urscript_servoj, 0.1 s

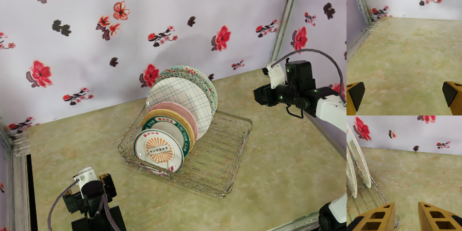R joints -1 83 66 -17 -9 -4, 436 -282 237, 82 15 -56, 17 -99 -3, 25. L joints 0 89 21 45 -8 -3, 381 335 86, 90 16 -40, 17 -99 -1, 93. Camera -196 262 964, 64 -24 -73, -35 -94 0
servoj([-0.0163, 1.4491, 1.1550, -0.3041, -0.1599, -0.0725]) # right
rq_move(187) # right
servoj([0.0020, 1.5565, 0.3664, 0.7818, -0.1311, -0.0490]) # left
rq_move(0) # left

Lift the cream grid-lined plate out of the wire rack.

servoj([0.0637, 1.5966, 1.4867, -0.6803, -0.2757, -0.1549]) # right
rq_move(190) # right
